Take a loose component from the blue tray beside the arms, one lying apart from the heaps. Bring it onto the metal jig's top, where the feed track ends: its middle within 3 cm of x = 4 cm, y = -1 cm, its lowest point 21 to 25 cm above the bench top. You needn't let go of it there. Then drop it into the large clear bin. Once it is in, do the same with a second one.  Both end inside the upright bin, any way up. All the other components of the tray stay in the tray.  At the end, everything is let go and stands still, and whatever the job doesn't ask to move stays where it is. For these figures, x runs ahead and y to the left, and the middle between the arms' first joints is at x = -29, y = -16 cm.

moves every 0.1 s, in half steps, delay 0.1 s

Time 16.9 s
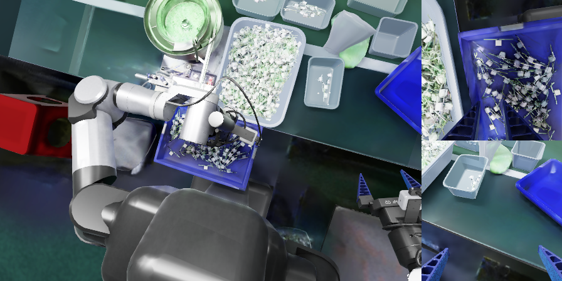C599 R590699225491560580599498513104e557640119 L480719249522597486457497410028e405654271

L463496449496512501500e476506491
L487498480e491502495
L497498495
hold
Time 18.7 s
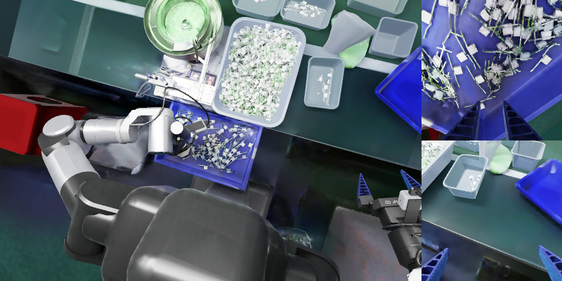C599 R590699225491560580599498513104e557640119 L432744240498599484559488420028e374664245

L415524469499462523500e465492456
L450512479500478515500e480496475
L482504490498492506500e494498492
hold
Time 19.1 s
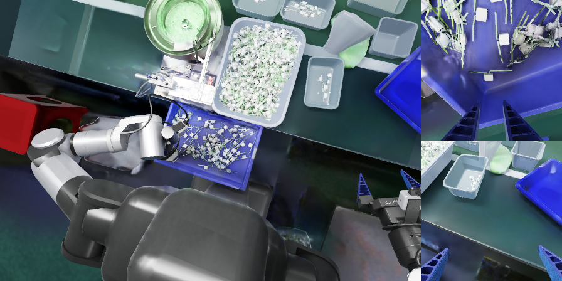C599 R590699225491560580599498513104e557640119 L420747235490598483573495432028e368662238

hold
hold
hold
L496512501498502508495
L492524498495504515495
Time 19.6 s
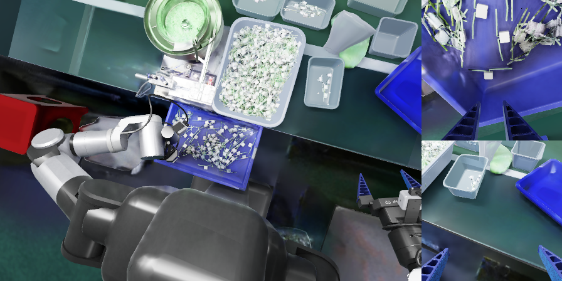C599 R590699225491560580599498513104e557640119 L419748235488598482573497432027e369663238

L497518495495502509500
L497518497495502509500e520506523
L493524496494504513500e530510532
L497518497497502510500
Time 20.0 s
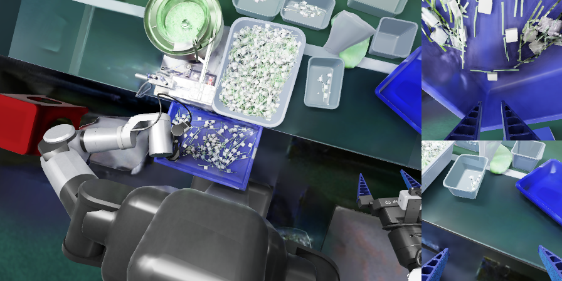C599 R590699225491560580599498513104e557640119 L418752234479595479572500430024e374667241

L497518497497502510500
L495524496495502509500
L497518497496502505500e518500522
L497518497498502506500e516496524
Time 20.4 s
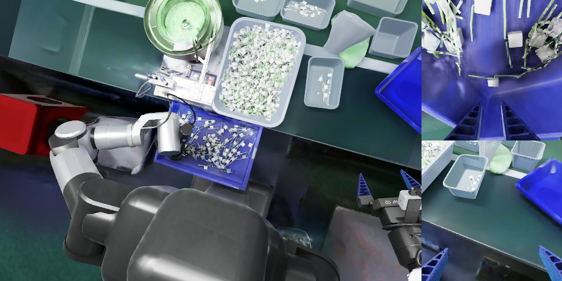C599 R590699225491560580599498513104e557640119 L417756233474594476571502430024e378670244

L498524499
L501520496
L501518498
L503522497e513502512
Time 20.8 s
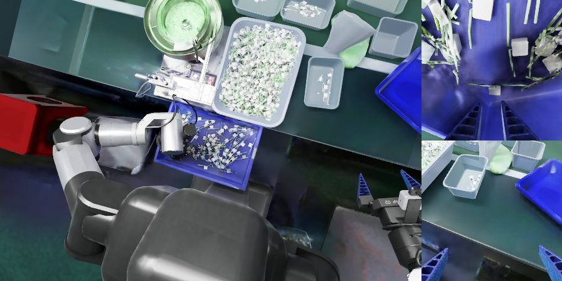C599 R590699225491560580599498513104e557640119 L417760234472593477571504429024e381670246

L501520496e512498514
L500514500
L501508498
L502504499
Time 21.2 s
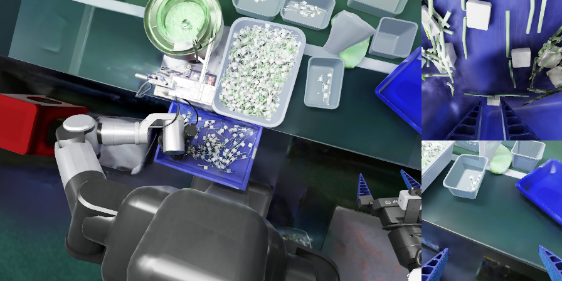C599 R590699225491560580599498513104e557640119 L417763233472593477571504429024e382670247

L502502499498500501484
L502502499498500499484
L498502501500500500491
L498502501502500501494
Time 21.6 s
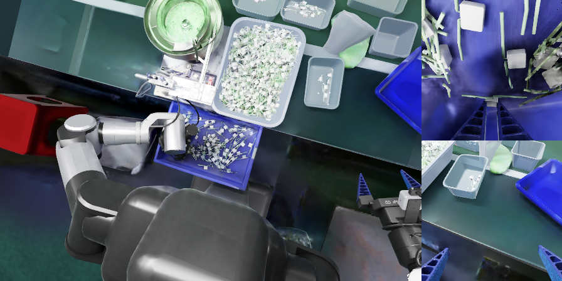C599 R590699225491560580599498513104e557640119 L418763233472593476571503430014e382670248

L500502500502500501495
L500502500500502500495
L498488499
L498476499
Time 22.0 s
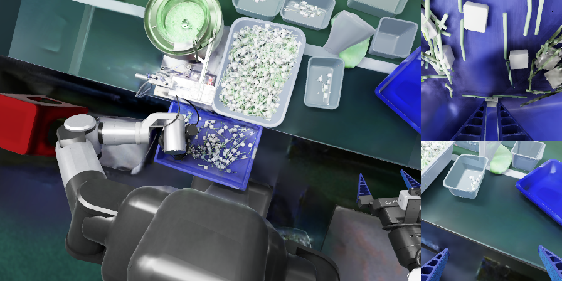C599 R590699225491560580599498513104e557640119 L417762233471593476570504429014e382669248

L499444504
L500420506e483452530
L502448507e491464524
L501484502
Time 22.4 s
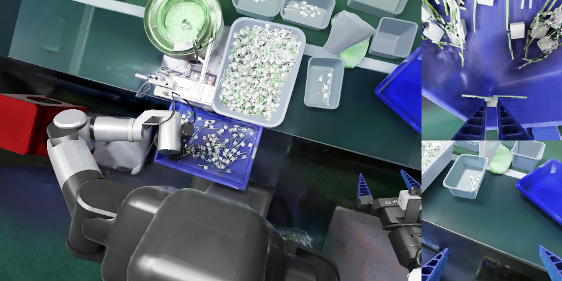C599 R590699225491560580599498513104e557640119 L417751234471593476571504429014e380664251

L499500496
hold
hold
L506488502498502491490
L513478506497504480490
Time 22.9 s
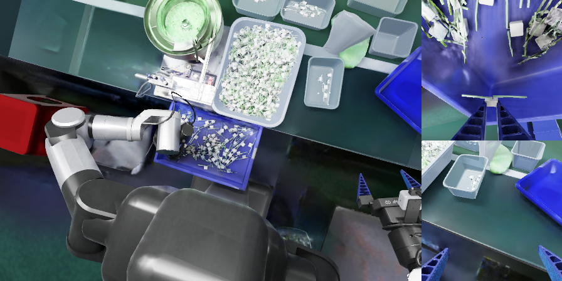C599 R590699225491560580599498513104e557640119 L417750234473593476570502429014e377661251

L519466512498506472490
L526458512498508466490
L529454515496508463490
L529454515496508463490
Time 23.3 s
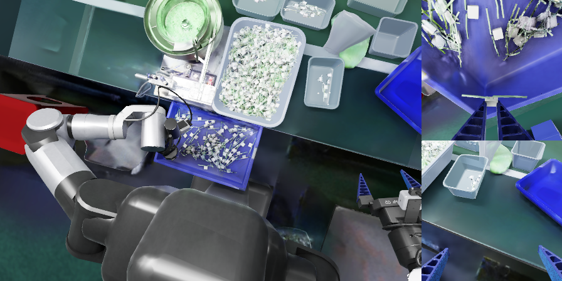C599 R590699225491560580599498513104e557640119 L422742236494596474564483425013e369650250

L530450519498508464490
L530448517498510466490
L536444521500510465490
L537442523502510465490
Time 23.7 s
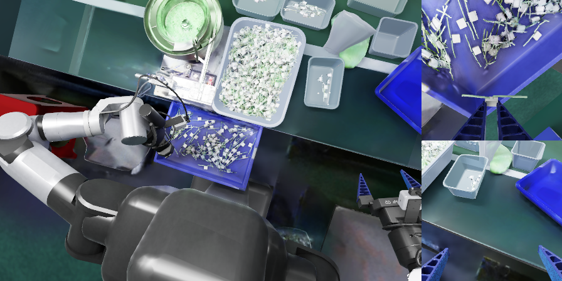C599 R590699225491560580599498513104e557640119 L429731240518594471552466421013e363637247

L544432528505514468490
L554424530509516469490
L561418539517516478490
L562416545522516488490
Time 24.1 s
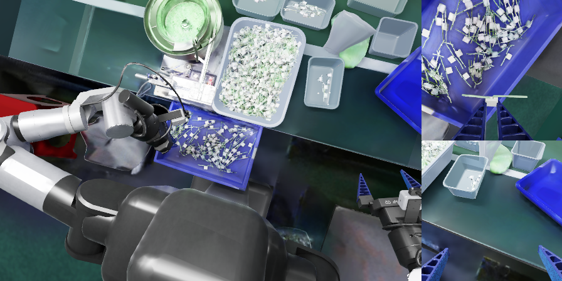C599 R590699225491560580599498513104e557640119 L439716246534591474536462415013e361627246

L561414554526514489490
L557416563530510490490
L548420569530508490490
L545420572530506490490
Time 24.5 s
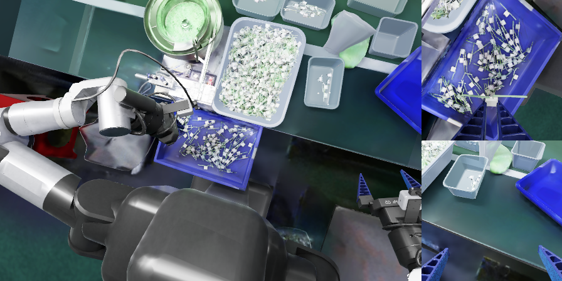C599 R590699225491560580599498513104e557640119 L450699258538592489527478406013e364622250

L541422579530502490490
L538420582531500488490
L531434570526500491490
L524446559521500492490
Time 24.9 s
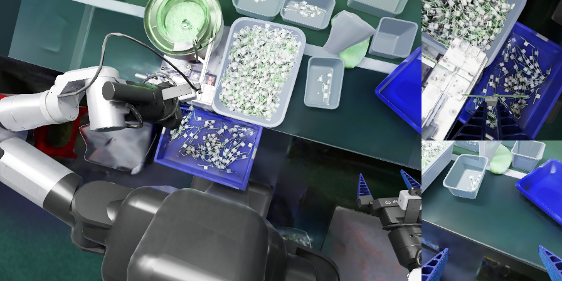C599 R590699225491560580599498513104e557640119 L457684274544589508525496403013e366619252

L511472541510500495490
L498492529
L491506522
L492512519
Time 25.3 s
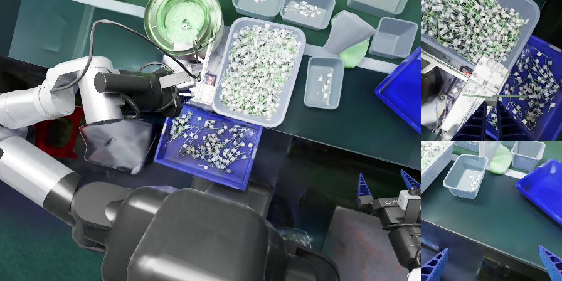C599 R590699225491560580599498513104e557640119 L458681280546588512524500403013e366619252

L495520515
L496524513
L496526507
L498526506
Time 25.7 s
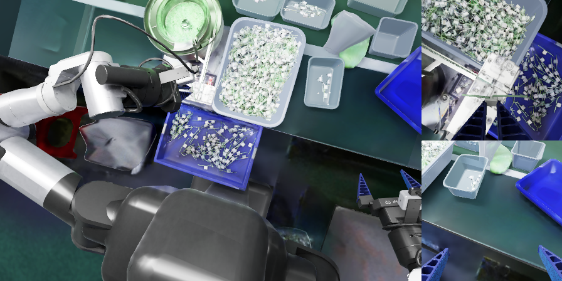C599 R590699225491560580599498513104e557640119 L457685283546588512525500403013e366621252

L499522502
L500518500
L502512501
L502508499
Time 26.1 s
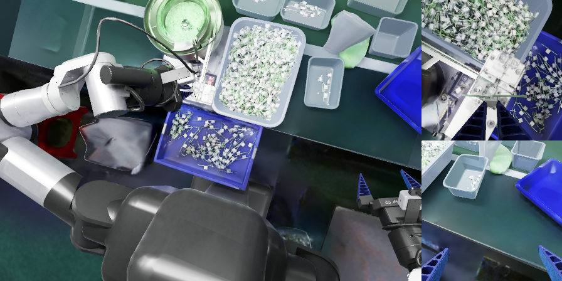C599 R590699225491560580599498513104e557640119 L457689284546588512525500403013e366622252

hold
hold
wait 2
L508490500
L518478501
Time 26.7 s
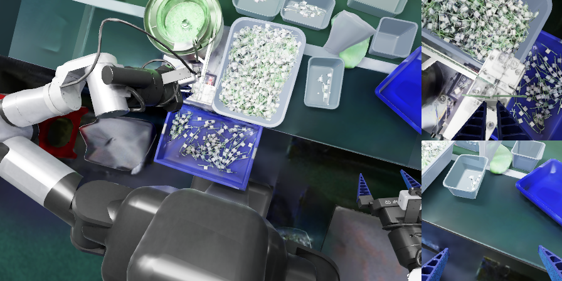C599 R590699225491560580599498513104e557640119 L457689283546588512525500403013e367623254

L540464506
L558456509
L558458509
L550464508
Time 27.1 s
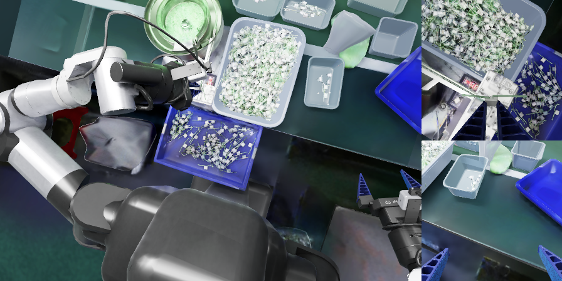C599 R590699225491560580599498513104e557640119 L467682284546588511525499403013e373626260

L525480505
L508494502
hold
hold
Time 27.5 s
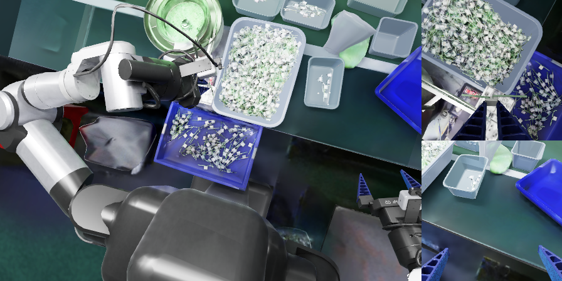C599 R590699225491560580599498513104e557640119 L470679285547588512525500403013e379628265

hold
L507506504e507506504
L527526514496502501490e528522519
L554556520491504502490e557540534
L573588522490508505490e582552541
L581614514490512512490e603558541
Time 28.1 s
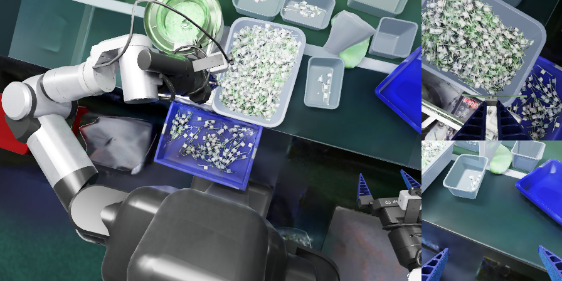C599 R590699225491560580599498513104e557640119 L480690289545589506521496402013e389634270

L580630503492514519490e617556535
L573632492498518522490e620548523
L558620488503520524490e611536512
L539594489506516521490e589526503
